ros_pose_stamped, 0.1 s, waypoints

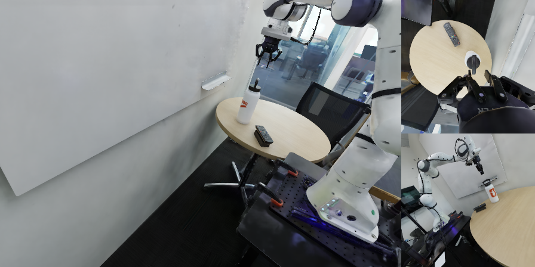R 410 536 362, 0 1 -100, -29 96 1, 44. Camera -687 171 581, 72 43 -55, 60 -77 19
pose: {position: {x: 0.4100, y: 0.5361, z: 0.3619}, orientation: {x: -0.147, y: 0.989, z: 0.004, w: 0.000}}
gripper: {position: 0.0438}

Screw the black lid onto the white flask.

pose: {position: {x: 0.4124, y: 0.5367, z: 0.3625}, orientation: {x: -0.141, y: 0.990, z: 0.001, w: -0.001}}
